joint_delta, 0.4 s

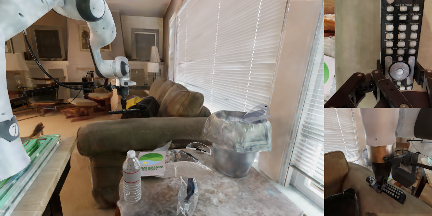R joints 42 47 18 -94 -25 130 74, 360 543 191, 1 -14 -99, 1 99 -14, 48. Camera 326 -478 483, 26 93 -25, 96 -27 2

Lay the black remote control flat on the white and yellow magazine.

R492500504503502496489460
